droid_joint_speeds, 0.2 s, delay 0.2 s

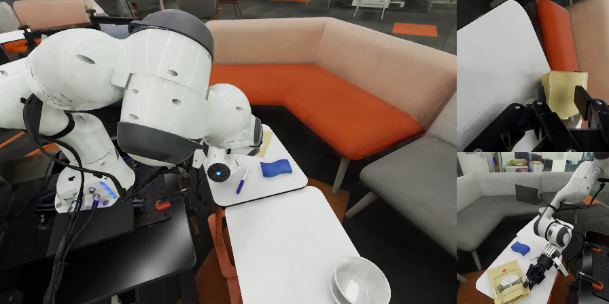R joints -55 70 43 -133 82 158 -83, 406 192 46, 26 87 -41, 39 30 87, 38. Camera 218 -551 699, 20 70 -69, 95 -32 -5

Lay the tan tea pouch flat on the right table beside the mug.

[0.01, -0.02, 0.00, 0.00, -0.01, 0.01, 0.02, 1.00]
